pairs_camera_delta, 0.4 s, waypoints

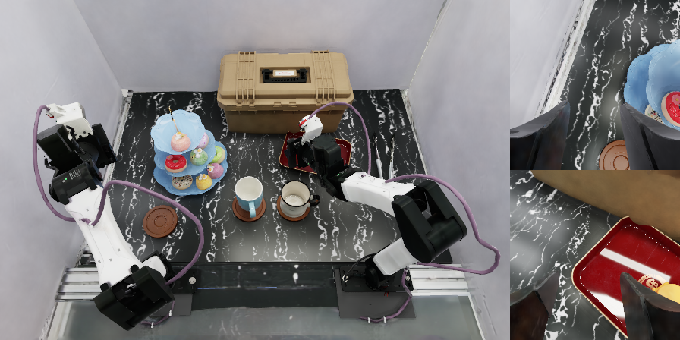R 130 -71 989, -40 -54 74, 90 -38 21, 60. L -409 -52 812, -26 -47 84, 95 -29 13, 49. Camera 947, -3 -51 -86

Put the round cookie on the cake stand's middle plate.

R: position x=+91 y=-14 z=+47 rotation rx=+0.0 ry=-5.7 rz=-8.8 grip=+1 | L: position x=+0 y=+0 z=+0 rotation rx=+0.1 ry=+0.0 rz=+0.1 grip=+1
